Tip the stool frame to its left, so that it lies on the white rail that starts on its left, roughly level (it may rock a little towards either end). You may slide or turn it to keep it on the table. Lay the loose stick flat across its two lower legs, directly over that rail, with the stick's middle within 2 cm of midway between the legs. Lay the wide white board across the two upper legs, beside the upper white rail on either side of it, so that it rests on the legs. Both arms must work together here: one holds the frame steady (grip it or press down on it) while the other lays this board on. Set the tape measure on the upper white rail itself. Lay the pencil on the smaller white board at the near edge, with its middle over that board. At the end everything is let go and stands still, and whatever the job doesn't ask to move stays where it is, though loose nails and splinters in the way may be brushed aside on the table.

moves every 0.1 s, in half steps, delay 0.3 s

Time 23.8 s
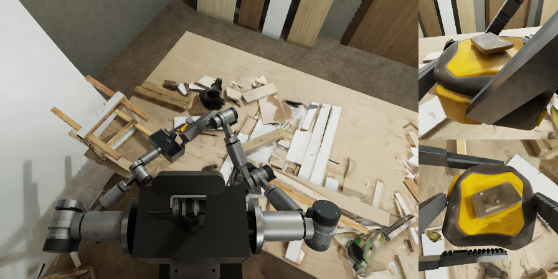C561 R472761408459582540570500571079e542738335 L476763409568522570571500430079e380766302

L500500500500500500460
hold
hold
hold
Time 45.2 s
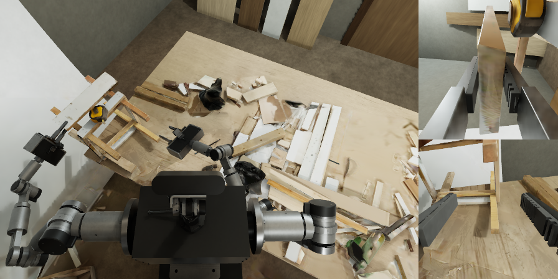C561 R445756406426537556561501579059e541754309 L341737404544491589508599506018e334739269

R439500544 L483540512
R451508536 L504554499
R461510528 L512550492
R467510526 L512538492
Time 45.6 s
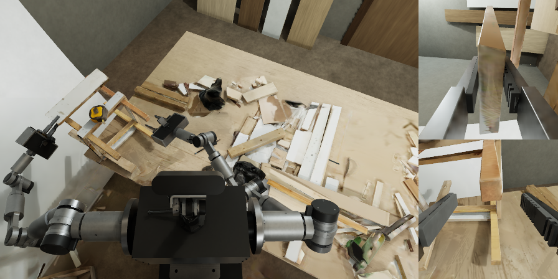C561 R428754418426537556561501579059e533740323 L329742412544491589508600506018e331737283

R481504513 L507518495
R495496504
hold
hold
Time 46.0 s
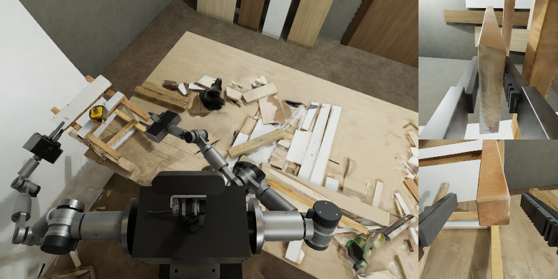C561 R420757424426537556561501579059e529730331 L331752411544491589508600506018e333740284

hold
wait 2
R500500500500500500460
R500500500500500500460
R500500500500500500460
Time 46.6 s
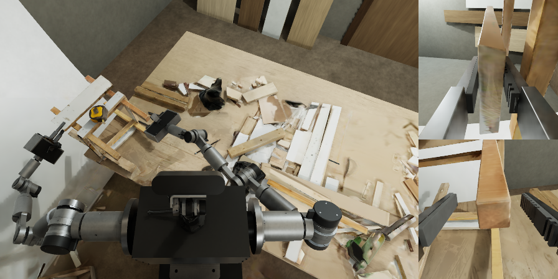C561 R420757424426537556561501579059e529729331 L331752411544491589508599506018e334740284

R502500499500500500465
R499502498500500500476
R499502498500500500476
R500498500501500502476
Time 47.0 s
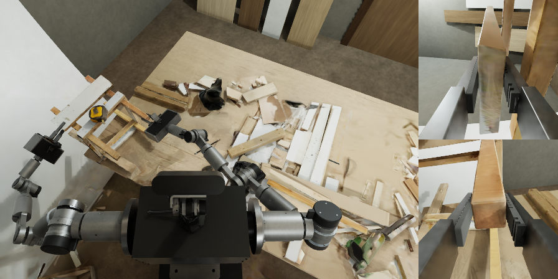C561 R420757425426537557561500579026e529729331 L331752411544491589508599506018e334740284

L503512497
L507524495
L509530495
L509528495
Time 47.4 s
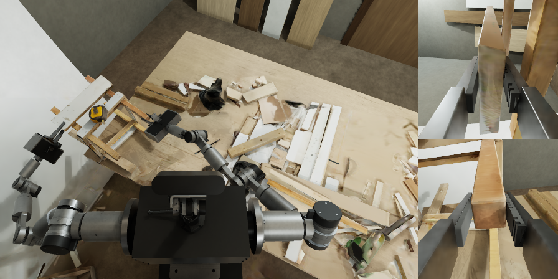C561 R420757425426537557561500579026e529729331 L331752411544491589508599506018e334741284

L508526497502500499490
L508526497
L506514498
L502506499
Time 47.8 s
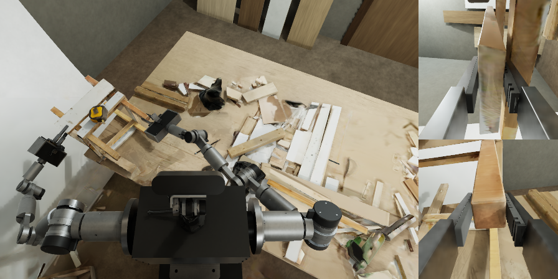C561 R420757425426536557561500579026e529729331 L333758410544491589508599507018e336743285

hold
hold
hold
L502502499500500500522
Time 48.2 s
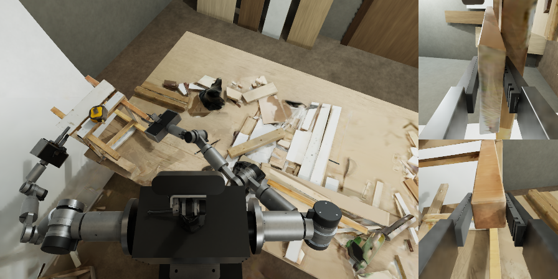C561 R420757425426536557561500579026e529729331 L333760409544489589509599508018e337744286

L502502499500500500522
L500500500500500500517
hold
hold
hold
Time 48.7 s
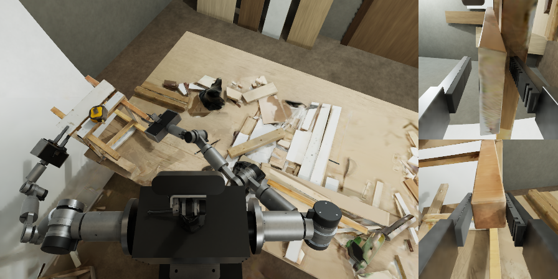C561 R420757425426536557561500579025e529729331 L334759409544489589509599508038e337744286

hold
L486504473
L473508448
L471510447
L478508455
L487504475
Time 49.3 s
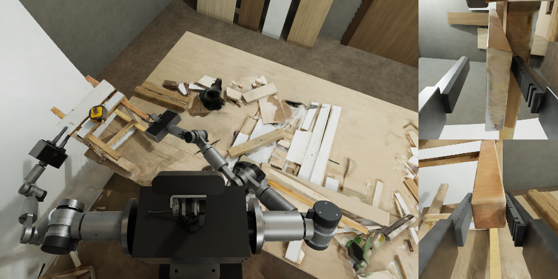C561 R420757425426536557561500579025e529729331 L332759406544488589509599509039e337744285

L495502493
hold
hold
R500500500500500500536 L526506478492498496488
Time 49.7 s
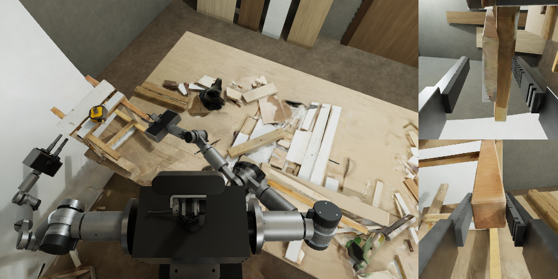C561 R420757425426536557561500579025e529729331 L328761398544489589509599508039e336743280

R500502500500500500536 L553514458485496494488
R524490483501500497530 L575524436479494495494
R548478466501500497516 L584530424474494492500
R570482459499504498500 L589534416473494490500
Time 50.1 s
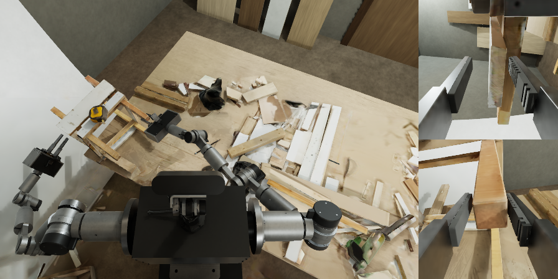C561 R420757424426536556561502579037e530731330 L332760396543490590510599506032e338743273

R585486458497506499500 L590532418474492492500
R604498464496514495500 L589530420474492492500
R615504471496520495500 L589530420474494492500
R620508473494522496500e536550445 L589528420474494492500
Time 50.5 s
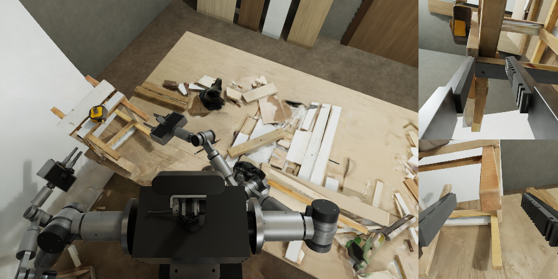C561 R433751416427537558563503578060e534743320 L353766379539506592517598487029e347740245

R620510473494522494500e536542451 L587528421474492492500
R620508475495522493500 L591528428473492490500
R622508474494522496500 L597530432473494488500
R620510475492522496500 L604532453471494489500
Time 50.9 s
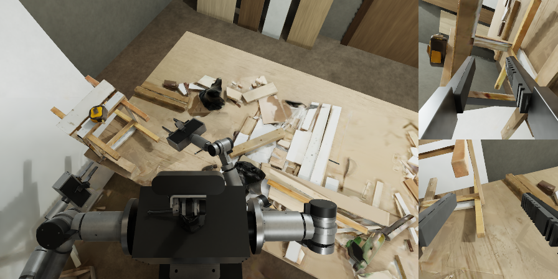C561 R455751411437541566573504568060e539753309 L370771364536519592523593472029e356733228

R620508475494524494500 L612532469468494488500
R622506474494524494500 L614530499468496486500
R622506474494522496500 L613532520468498486500
R622508474494522496500 L607528545470500487500
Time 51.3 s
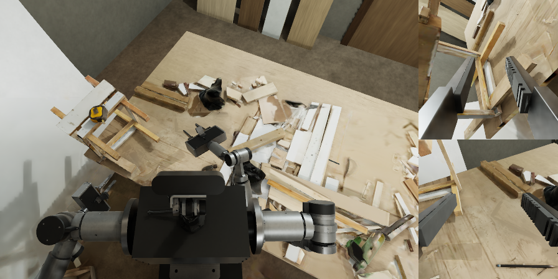C561 R480752405450546573584504555060e544759298 L392778352534535587533583454029e360726220

R622508474494524494500 L599526561471500489500
R622506474494524494500 L597520572473500488500
R622506474494522496500e532512489 L595518579475500488500
R610506476494520496500e533512497 L593518580476500487500
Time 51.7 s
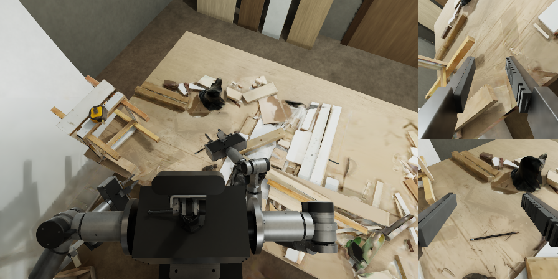C561 R507753400465551578592503539060e548762291 L416785357536552577541565436029e350738238

R598504478494518496500 L594518582476498487500
R571502486497514497500 L595518579474498486500e563542656
R552502490497510497500 L595516579474500486500e566524647
R526502495 L593516580476500487500
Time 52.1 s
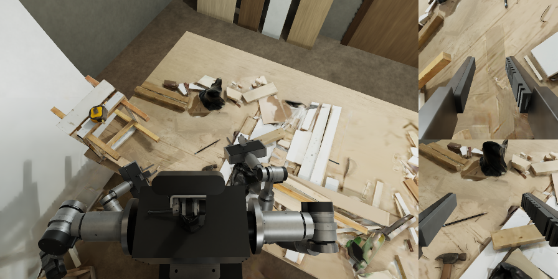C561 R534755394481556581598502522060e554764288 L438792375542565564548544424029e357759276

R504500499 L594520575475498488500
L597518578474498486500
L597516578474500486500
L588526571477500489500
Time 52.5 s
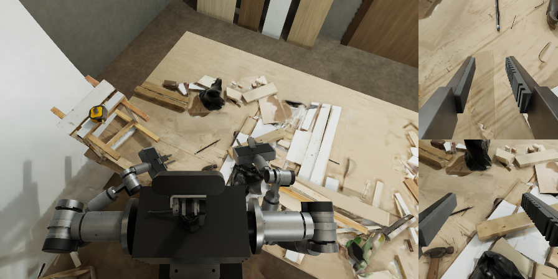C561 R540755393485558580599502517060e555765287 L456796388547571552551525418029e370763301

L589526568481500488500
L576538554487500492500
L567544547494498496500
L549538532
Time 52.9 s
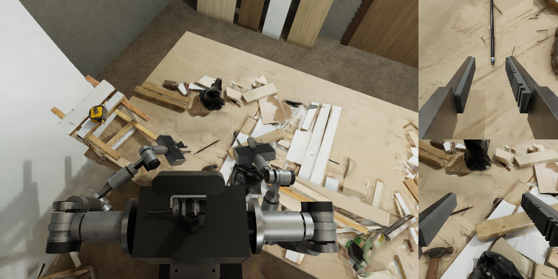C561 R541755393485558580599501517060e555765287 L475803404554575538554505416029e386759322

L534530520
L517514511
L505502502
hold
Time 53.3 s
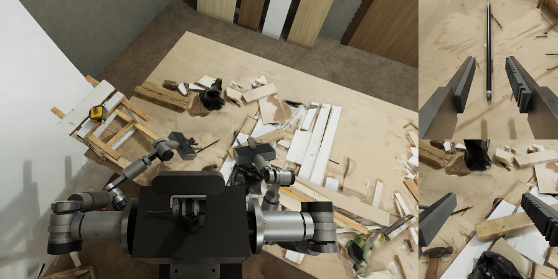C561 R541755393485558580599501517060e555765287 L487812412556575535554499416028e398755329

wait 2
L511520509
L524540515
L526542514
L524540513502502499500
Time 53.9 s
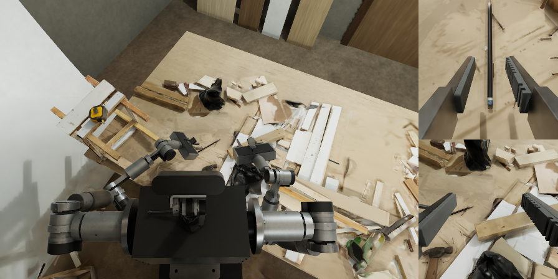C561 R541755393485558580599501517060e555765287 L489814413556575535554499416028e401754330

L513532508
L503524501
L500512500
L500502500
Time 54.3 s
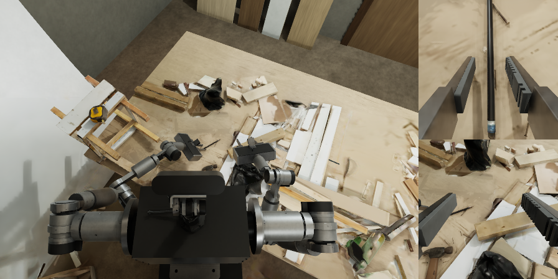C561 R541755393485558580599501517060e555765287 L494824416556575535554500416028e407752333

hold
hold
L511500507
L519500512
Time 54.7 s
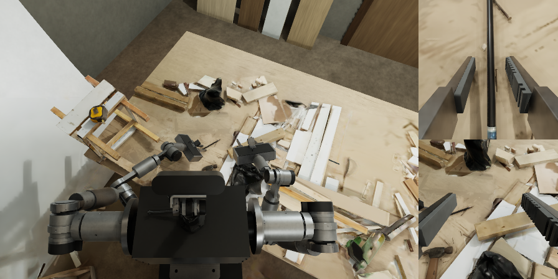C561 R541755393485558580599501517060e555765287 L494825416556575535554500416028e408751333

L513498508
L500500500
L500500500
hold
hold
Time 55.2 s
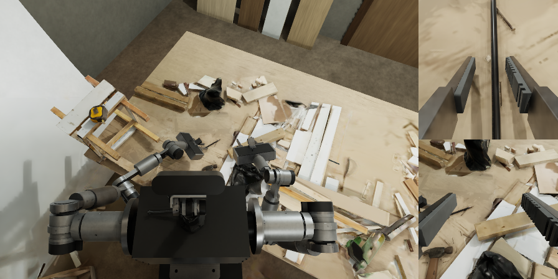C561 R541755393485558580599501517060e555765287 L496824418556575536554500416028e410749335

hold
L500500500500500500471
L500500500500500500471
L500500500500500500482
